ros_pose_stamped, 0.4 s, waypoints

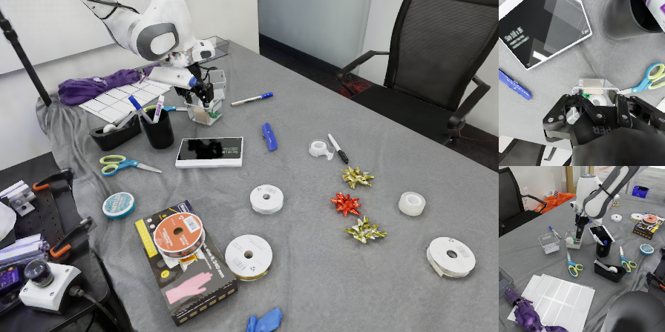R 627 134 67, 10 6 -99, -44 90 1, 63. Camera 270 -721 611, 39 63 -67, 82 -57 -6
pose: {position: {x: 0.6266, y: 0.1338, z: 0.0666}, orientation: {x: -0.228, y: 0.972, z: 0.016, w: 0.055}}
gripper: {position: 0.0627}

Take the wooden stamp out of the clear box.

pose: {position: {x: 0.6347, y: 0.1369, z: 0.0522}, orientation: {x: -0.229, y: 0.971, z: 0.014, w: 0.069}}
gripper: {position: 0.0618}
